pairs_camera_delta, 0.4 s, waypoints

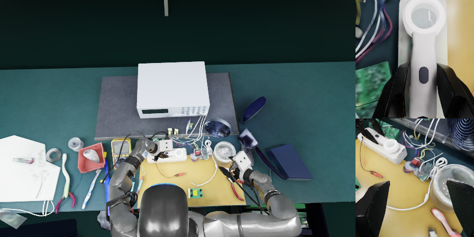R 197 183 889, -60 -25 76, 74 -53 41, 60. L -49 168 1045, 57 34 75, 5 89 -44, 26. Camera 1067, 0 -43 -90

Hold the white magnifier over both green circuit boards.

R: position x=+0 y=+0 z=+0 rotation rx=+0.0 ry=+0.0 rz=-0.1 grip=-1 | L: position x=+0 y=+0 z=+0 rotation rx=+0.1 ry=-0.1 rz=+0.0 grip=+22
